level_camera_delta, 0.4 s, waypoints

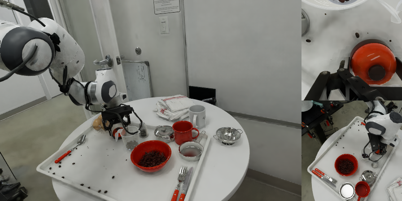R -243 555 835, -1 100 0, -96 -1 -29, 68. Camera 576, -6 43 90, 99 14 0

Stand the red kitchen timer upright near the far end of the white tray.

R499502499500500500466
